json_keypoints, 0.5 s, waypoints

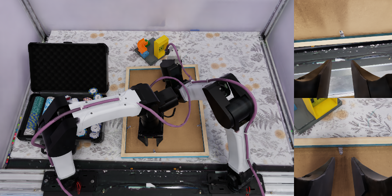R 479 -85 57, 92 -3 -40, -1 -100 6, 30. L 124 0 102, -2 -8 -100, -6 -99 8, 33. Camera -186 -5 929, 51 3 -86, 2 -100 -2
{"right": {"points": [368.6, -81.3, 104.0, 479.0, -60.0, 55.2, 478.5, -109.9, 58.0]}, "left": {"points": [125.6, 10.1, 221.2, 122.1, -26.3, 103.9, 125.2, 26.7, 99.4]}}

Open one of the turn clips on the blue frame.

{"right": {"points": [368.8, -79.9, 103.0, 478.5, -55.5, 54.0, 479.4, -105.2, 56.4]}, "left": {"points": [124.7, 0.9, 190.1, 123.2, -29.4, 71.0, 123.0, 23.5, 69.3]}}
